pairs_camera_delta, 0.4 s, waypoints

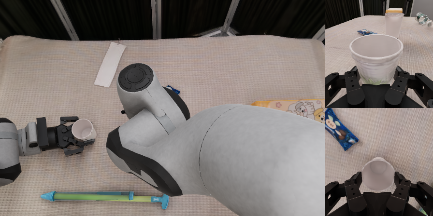R -51 58 764, 0 36 93, 27 90 -35, 61. L -254 86 841, 91 -11 41, 27 90 -35, 55. Camera 852, 0 -36 -93

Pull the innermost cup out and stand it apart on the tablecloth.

R: position x=+15 y=+5 z=+10 rotation rx=-0.4 ry=-0.1 rz=+0.6 grip=+1 | L: position x=+0 y=+0 z=+0 rotation rx=-0.2 ry=-0.4 rz=+0.4 grip=+1
